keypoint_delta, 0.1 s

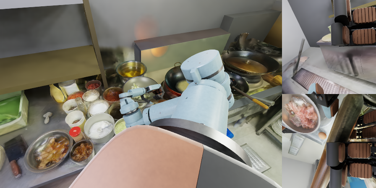R 98 689 642, 29 74 -61, -90 -1 -43, 30, tips -73 -77 105, -77 -118 114, -53 -126 111, -14 -79 57, 6 -92 54. L -504 703 -210, -89 46 8, 13 9 99, 147, tips -81 47 121, -118 210 87, -92 222 82, -12 82 61, 8 92 53. Base. Head -62 43. Camera 855, 0 69 73, 100 0 0

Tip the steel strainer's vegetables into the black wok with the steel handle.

R500500500473499487527500513t500500500i500500500r500500501l500500500 L500500500500500500500500500r500500500l500500500 E501500
